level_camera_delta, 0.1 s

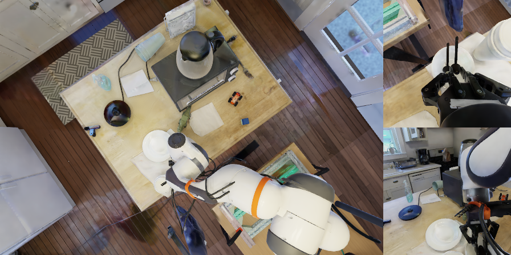R -33 1068 -159, 5 91 -42, -100 1 -9, 29. Camera 1126, 1 100 4, 100 -1 0

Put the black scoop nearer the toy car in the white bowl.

R495510492500504501472
